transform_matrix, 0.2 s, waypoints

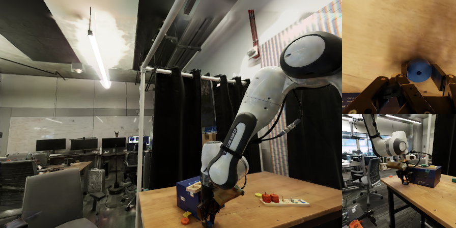R 482 120 15, 17 3 -98, -16 99 0, 36. Camera -57 508 389, 90 -40 15, -40 -92 -5
matrix: -0.973 -0.157 0.171 0.482 -0.155 0.988 0.028 0.120 -0.173 0.001 -0.985 0.015; gripper: 0.036

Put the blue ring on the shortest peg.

matrix: -0.974 -0.156 0.164 0.477 -0.154 0.988 0.029 0.112 -0.167 0.003 -0.986 0.037; gripper: 0.000
